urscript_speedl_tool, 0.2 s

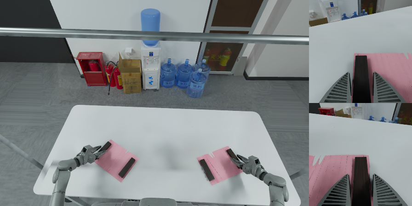R 638 1213 512, -28 61 74, 94 0 35, 54. L -397 1208 573, 43 61 66, 84 1 -55, 54. Camera 1239, 1 75 66, 100 -1 0

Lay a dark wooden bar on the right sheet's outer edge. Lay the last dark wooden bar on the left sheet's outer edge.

speedl(in_tool([0.034, 0.000, -0.043, 0.00, 0.00, 0.00]), a=5) # right
rq_move(137) # right
speedl(in_tool([0.030, 0.004, -0.035, 0.00, 0.00, 0.00]), a=5) # left
rq_move(138) # left
